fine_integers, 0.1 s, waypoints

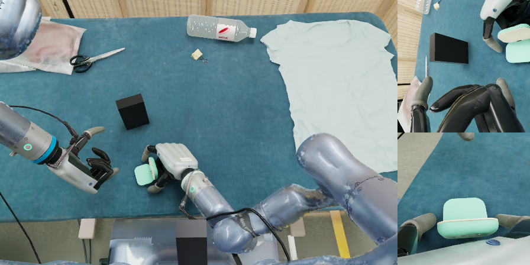R 278 115 11, -19 77 -62, 97 25 1, 73, tips -5 84 133, -12 147 145, -27 84 109, -35 83 78, -49 86 64. L 294 194 122, 77 -17 -62, -64 -22 -73, 93, tips 29 70 138, 40 149 145, 49 71 98, 49 79 70, 60 81 55. Camera 10 0 734, 47 -2 -88, -2 -100 1
27765,11489,1138,-14237,-18521,-7113,7299,-459,8442,13295,-1234,14661,14457,-2721,8381,10858,-3541,8253,7798,-4942,8647,6388,29353,19389,12208,-18926,16427,-10653,9262,2902,6987,13796,3953,14945,14500,4889,7084,9769,4943,7918,7011,6049,8121,5477

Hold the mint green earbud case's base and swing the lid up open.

28375,9908,1507,-14282,-18538,-7105,8068,-458,8449,13289,-1235,14652,14457,-2721,8381,10858,-3538,8253,7792,-4942,8647,6388,29162,19741,12303,-18879,16467,-10522,9743,2901,6988,13795,3984,14853,14510,4889,7084,9769,4943,7918,7011,6049,8121,5477
